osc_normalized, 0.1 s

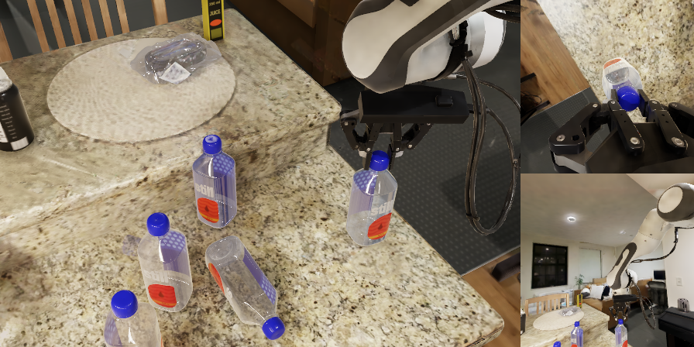R 488 -73 176, 0 -1 -100, 51 86 -1, 32. Camera 23 421 741, 64 -38 -67, -51 -86 0

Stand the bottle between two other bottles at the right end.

[-0.002, 0.001, -0.007, 0.000, 0.000, 0.000, 1.00]
